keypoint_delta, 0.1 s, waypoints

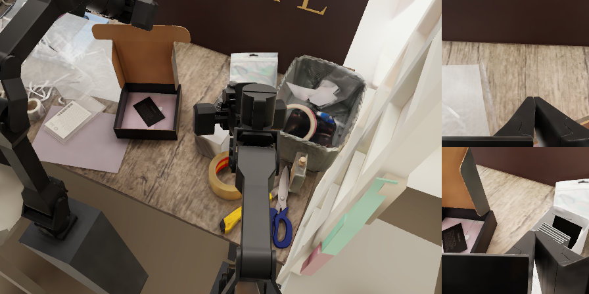R 23 663 504, -22 45 86, 98 14 17, 0. L -210 610 726, 25 76 59, 92 0 -39, 0. Camera 882, 0 86 51, 100 0 0

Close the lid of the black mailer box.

R500501500500499500500499500 L504508523492514484492514484
